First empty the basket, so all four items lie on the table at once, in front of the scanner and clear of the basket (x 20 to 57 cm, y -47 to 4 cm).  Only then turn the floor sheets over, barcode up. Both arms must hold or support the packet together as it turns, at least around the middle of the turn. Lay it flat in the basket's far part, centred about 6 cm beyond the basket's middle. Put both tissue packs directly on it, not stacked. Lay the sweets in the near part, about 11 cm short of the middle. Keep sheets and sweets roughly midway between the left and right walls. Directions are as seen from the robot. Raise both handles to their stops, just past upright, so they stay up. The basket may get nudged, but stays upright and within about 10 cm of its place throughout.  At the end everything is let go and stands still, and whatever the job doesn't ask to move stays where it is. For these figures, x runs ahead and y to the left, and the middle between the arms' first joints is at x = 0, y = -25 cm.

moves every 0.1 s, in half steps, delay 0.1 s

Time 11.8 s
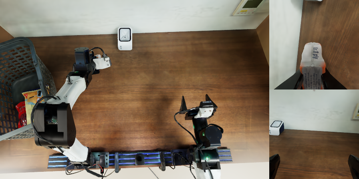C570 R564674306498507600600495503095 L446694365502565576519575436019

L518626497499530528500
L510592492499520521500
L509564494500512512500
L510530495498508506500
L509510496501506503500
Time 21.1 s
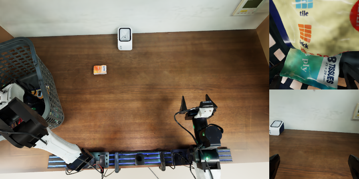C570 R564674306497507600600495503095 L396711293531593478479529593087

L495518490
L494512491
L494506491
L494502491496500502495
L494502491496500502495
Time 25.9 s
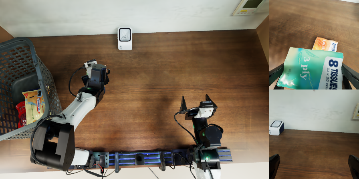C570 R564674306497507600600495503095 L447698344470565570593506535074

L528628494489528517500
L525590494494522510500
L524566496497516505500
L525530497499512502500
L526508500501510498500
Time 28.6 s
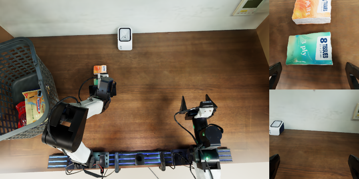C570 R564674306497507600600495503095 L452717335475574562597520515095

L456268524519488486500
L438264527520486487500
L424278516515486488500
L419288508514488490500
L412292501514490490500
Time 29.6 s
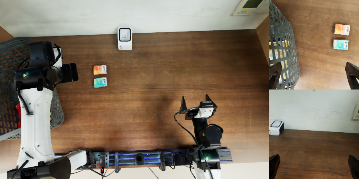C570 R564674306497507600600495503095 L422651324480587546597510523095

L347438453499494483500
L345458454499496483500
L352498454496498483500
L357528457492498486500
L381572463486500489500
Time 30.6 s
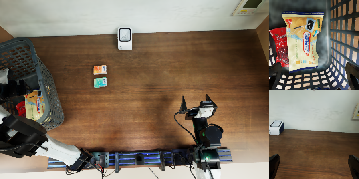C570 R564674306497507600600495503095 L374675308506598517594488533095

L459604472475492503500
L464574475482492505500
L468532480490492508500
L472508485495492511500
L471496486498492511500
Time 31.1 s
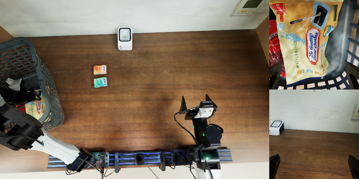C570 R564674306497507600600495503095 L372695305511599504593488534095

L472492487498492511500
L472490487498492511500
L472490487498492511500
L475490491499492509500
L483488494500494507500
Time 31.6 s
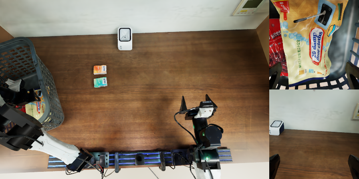C570 R564674306497507600600495503095 L370695304509600503593490535095

L488488500501496506500
L492488505
L492488505
L494488506
L495492504
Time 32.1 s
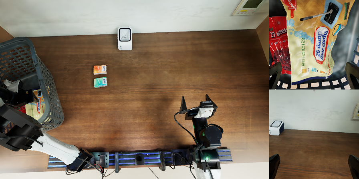C570 R564674306497507600600495503095 L369695304507600502593492537095

L499494502
L499496502
L499496502
L493514500510504506500
L487532499520508513500
L503552488513508506500
L520558484503508495500
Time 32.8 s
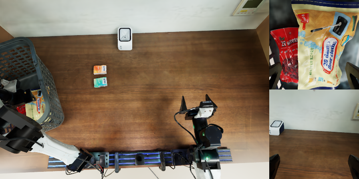C570 R564674306497507600600495503095 L363699305498599511593498537095

L524556492500508493500
L525554494500506493500
L525550494498506492500
L526546493496506491500
L523540493496506491500
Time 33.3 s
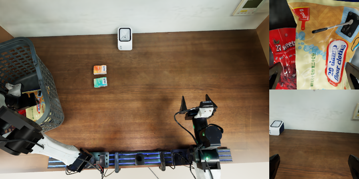C570 R564674306497507600600495503095 L364705305497599513593499536095

L526540493496506491500
L531536496498506485500
L538532496498506480500
L546532503502502475500
L550532508501498472500
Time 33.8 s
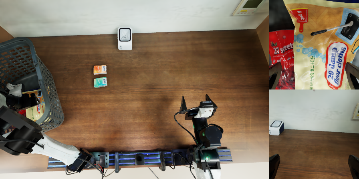C570 R564674306497507600600495503095 L364706305498599514593497535095

L550536510503496469500
L550538515503494469500
L549538519506492468500
L551534520508492469500
L553532521509492468500
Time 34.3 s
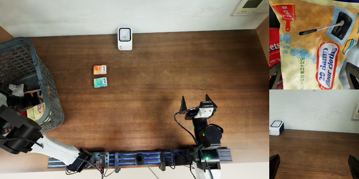C570 R564674306497507600600495503095 L369708307507598518591486539095

L557532519507492467500
L559532519506492468500
L560530517505490470500
L555522511503494473500
L552518504499498476500
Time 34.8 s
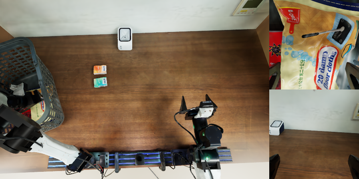C570 R564674306497507600600495503095 L372708310515596524586475544095

L544516504498502480500
L539518506499504483500
L536518506500504486500
L533518507500504486500
L533518507500504486500
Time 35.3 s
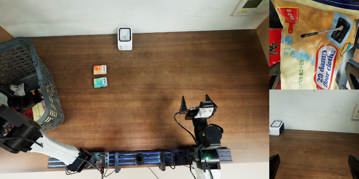C570 R564674306497507600600495503095 L373708310517595525584473546095

L533518507500504486500
L530518505500504488500
L526516504499504490500
L521512501500502493500
L513510501
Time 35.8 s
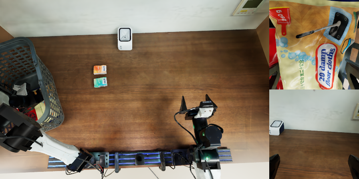C570 R564674306497507600600495503095 L376709311522594525584469545095

L507506500
L506504499
L503502499
hold
hold
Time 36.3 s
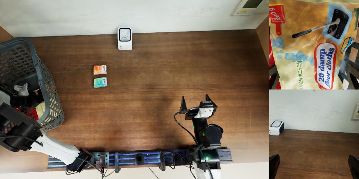C570 R564674306497507600600495503095 L377710311523594525583468545095

hold
L506492499
L510484499
L509470496501500498500
L508454495
L503438495
L494424501507500504500
L484414506510500511489
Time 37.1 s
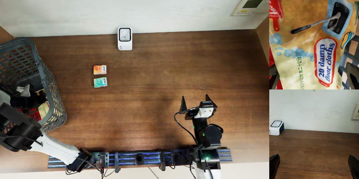C570 R564674306497507600600495503095 L381709308530593521581464546095

L479408508512500515489
L479408508515500514480
L477412507516500512485
L475426506516500512477
L472438506516500512483
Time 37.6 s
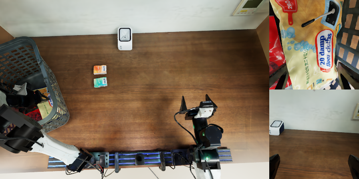C570 R564674306497507600600495503095 L382702307531593520580463546067

L471460505515500514481
L472476506513500513489
L473492505513500513491
L477506502511502512495
L481508497508502510500
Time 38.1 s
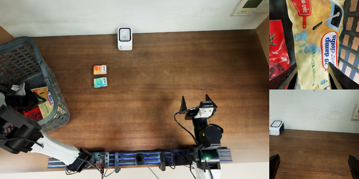C570 R564674306497507600600495503095 L380703308529593523581463546041

L483506497505502510500
L481500493502500511500
L478494491500500512500
L472486487499500513490
L468480487498500515490
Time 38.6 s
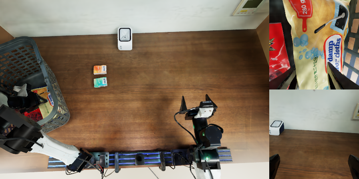C570 R564674306497507600600495503095 L380706308528593524581463545038

L470476488499500516464
L470470491499500516469
L474470493499502516482
L474470493501504517485
L474470493501504517486
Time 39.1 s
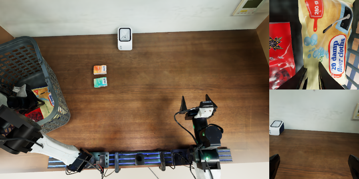C570 R564674306497507600600495503095 L379706307527593523581465547016

L474470493501504517486
L474470493501504517490
L474470493501504517490
L474470493499504516490
L474474496500502514490
L477482499501500513488
L485488502502498508488
L492490502502498504488
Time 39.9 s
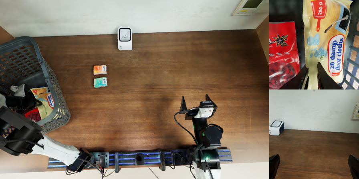C570 R564674306497507600600495503095 L378703306522595521584470545013

L495494504
L497494505
L497496505
L497496505
L500496504
hold
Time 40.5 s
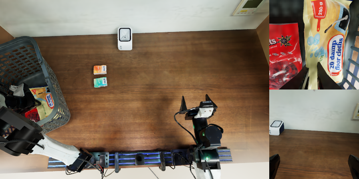C570 R564674306497507600600495503095 L377703306521596521585472544012

hold
L502480501500498500490
L502464501500498504490
L499436502495498516490
L501420498488498523490
L490386496498490522490
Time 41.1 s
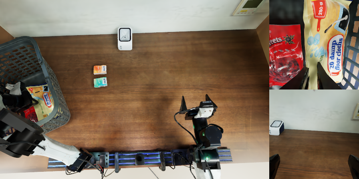C570 R564674306497507600600495503095 L375694306514597521586477546012

L483364497512482519490
L473348490527472510490
L467340484539464501490
L465340480548458492490
L469342485555458488490
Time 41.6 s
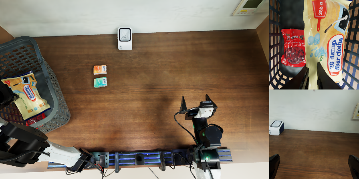C570 R564674306497507600600495503095 L371665304501594535581478555012

L482340491561458482490
L492336495565456480490
L514334504568456474490
L535332512569456470490
L587368534558466464490
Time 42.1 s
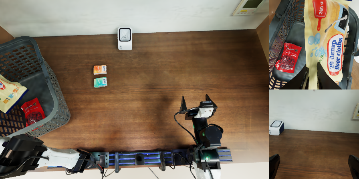C570 R564674306497507600600495503095 L365632299487574566560453565012

L628402552546476461490
L657458566528486459490
L667504577513494456490
L652548574501494458490
L633572570492492464490
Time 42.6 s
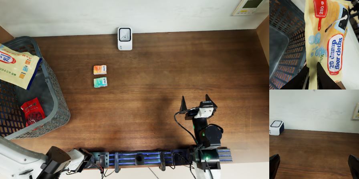C570 R564674306497507600600495503095 L394611309488555583549430553011

L622590565486488470490
L618596560483486475490
L613602557482482479490
L606608557484480485490
L600616556482478487490
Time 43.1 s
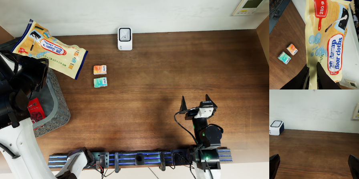C570 R564674306497507600600495503095 L430625324503557582543425550011

L596624554483476489490
L594632550484474492490
L591636548484472492490
L587644546484470492490
L585654549483470494490
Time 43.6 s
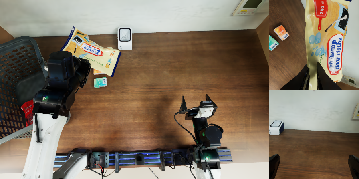C570 R564674306497507600600495503095 L457643333507559580535423553011

L585666544482470495490
L586668540483472497490
L584668536485472498490
L581670532485472498490
L576676526488472497490
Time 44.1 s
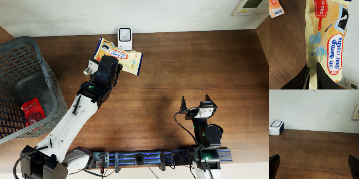C570 R564674306497507600600495503095 L479667341508563577525424559011

L572680522489472498490
L557688515489470498490
L544694509488470500490
L515680498491474504490
L492664490490478508490
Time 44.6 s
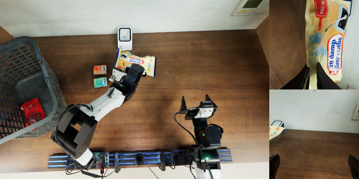C570 R564674306497507600600495503095 L498696349508564576511424564011

L476632485493482512491
L472610485496486514491
L473582483495488516491
L472564480494490517491
L472552480494492517491
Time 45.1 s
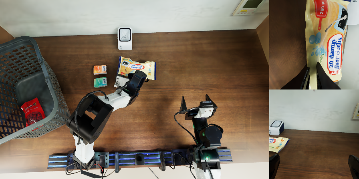C570 R564674306497507600600495503095 L499712349506565576505424565011

L474548481495492518491
L475548480494492517525
L474548481494492517525
L477544481495494516517
L481540481495496511500
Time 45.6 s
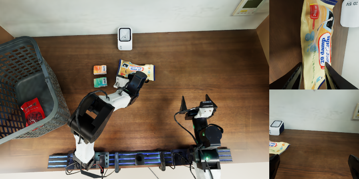C570 R564674306497507600600495503095 L497713349502565576506424565034

L488530485495498508500
L495516492
L499506497
L501504498
L501504498
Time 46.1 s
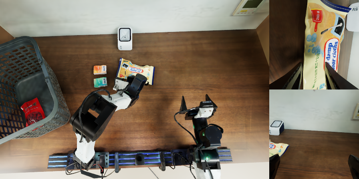C570 R564674306497507600600495503095 L495717347498566575508426566034

L501504498
L501504498
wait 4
L503498481
L502496463
L503480428
L502448411505498496500
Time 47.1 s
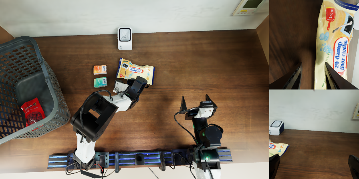C570 R564674306497507600600495503095 L495720343498569573511428568034

L494394411501506506500
L488342433501510510500
L462308467501512510500
L442302483498514511500
L424314492494518510500
